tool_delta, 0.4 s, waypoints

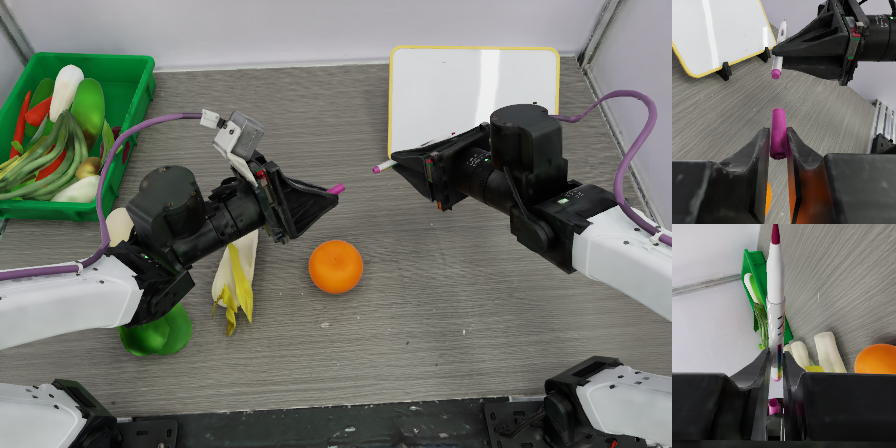R 89 527 443, -48 44 76, 23 90 -37, 9. L -21 521 381, 83 0 56, 51 -42 -75, 11. Camera 723, -1 84 54, 100 1 0

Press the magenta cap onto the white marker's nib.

R497501499500498500491 L492497485499498499489
